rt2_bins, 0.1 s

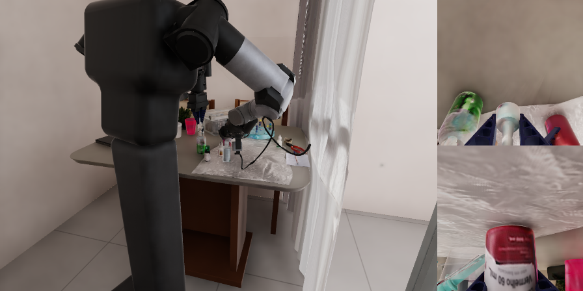R 463 18 37, 47 55 -69, -76 65 0, 35. L 381 125 121, 2 1 -100, 100 -1 2, 21. Camera -519 -638 442, 76 55 -35, 59 -81 0

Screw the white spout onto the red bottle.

0 128 128 128 128 128 128 255 138 118 128 126 128 147 255
